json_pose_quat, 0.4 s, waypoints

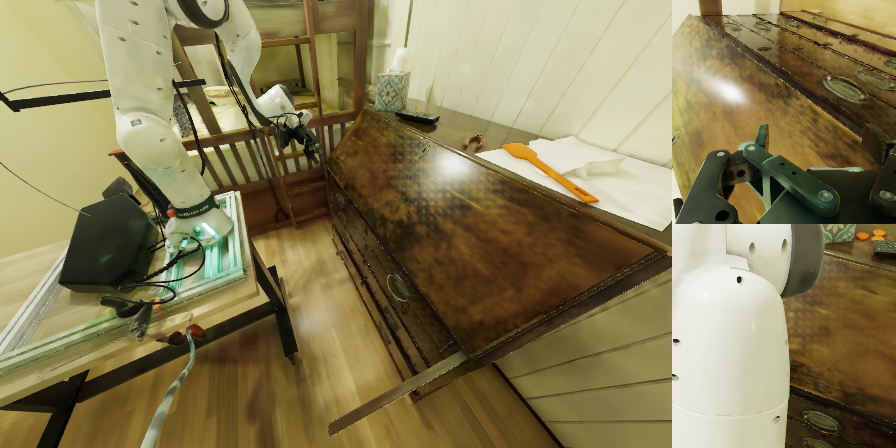R 491 143 119, 25 -76 -60, -6 60 -80, 88. Camera 231 -669 517, 25 67 -70, 90 -42 -8
{"arm": {"position": [0.491, 0.143, 0.119], "rotation": [0.099, -0.085, 0.889, -0.439], "gripper": 0.088}}

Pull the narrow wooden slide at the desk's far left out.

{"arm": {"position": [0.491, 0.278, -0.009], "rotation": [0.269, -0.101, 0.871, -0.397]}}
